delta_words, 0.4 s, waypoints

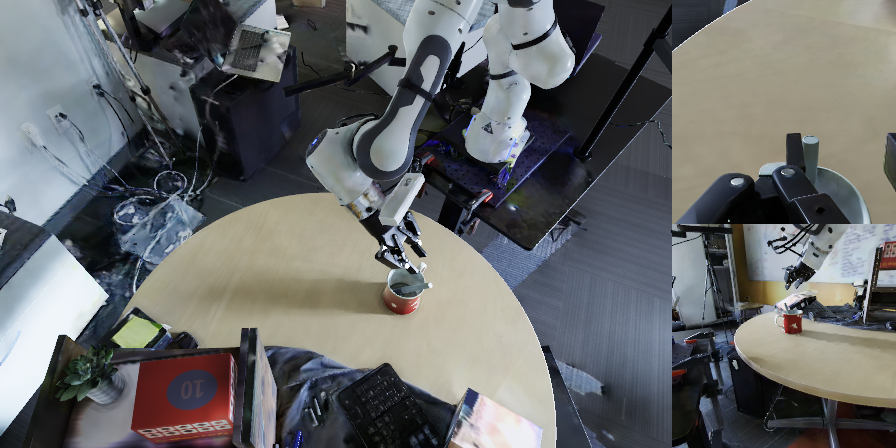R 190 846 506, 64 67 -37, -49 -2 -87, 46. Camera 1048, 1 81 58, 100 -2 0

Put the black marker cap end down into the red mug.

R right 3 up 5 away 6 tipaway 1 cw 1 tipright 1 close 1
